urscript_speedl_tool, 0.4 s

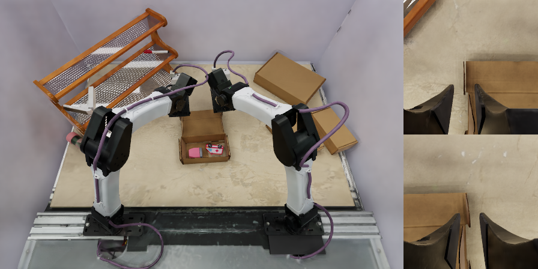R 89 788 566, 2 79 61, 99 -9 9, 28. L -88 792 544, -7 80 59, 100 2 9, 28. Camera 861, 0 88 48, 100 -1 0

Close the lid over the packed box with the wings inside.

speedl(in_tool([0.003, 0.001, -0.003, 0.01, 0.00, 0.00]), a=5) # right
rq_move(175) # right
speedl(in_tool([0.000, 0.000, 0.000, 0.00, 0.00, 0.00]), a=5) # left
rq_move(174) # left
